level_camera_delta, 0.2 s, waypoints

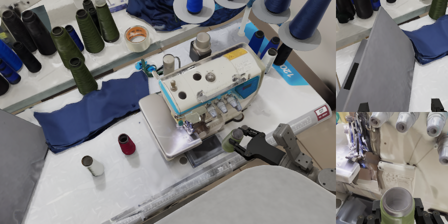R 203 755 259, -72 33 61, 65 1 76, 37. L -451 571 30, -6 61 79, 100 -2 9, 72. Camera 882, 0 91 41, 100 0 0

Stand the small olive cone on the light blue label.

R594502575501525499482
